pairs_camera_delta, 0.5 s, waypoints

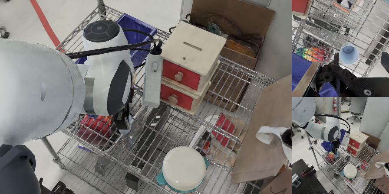R -52 46 889, 9 50 86, -6 87 -50, 74. Camera 907, 0 -53 -85

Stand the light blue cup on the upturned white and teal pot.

position x=-15 y=-9 z=+26 rotation rx=-2.2 ry=-4.3 rz=+3.4 grip=-1
